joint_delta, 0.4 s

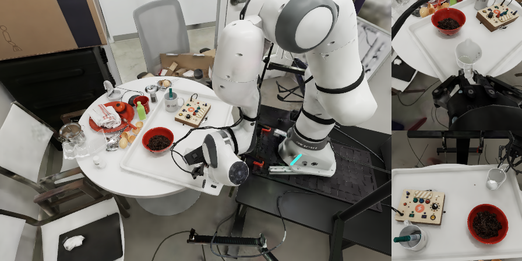R joints 26 33 10 -142 -102 138 -12, 374 169 76, 49 -37 -79, -58 -82 3, 27. Camera 217 620 879, 23 -61 -75, -93 -36 0

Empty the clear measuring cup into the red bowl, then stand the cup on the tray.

R500512500509478503521473
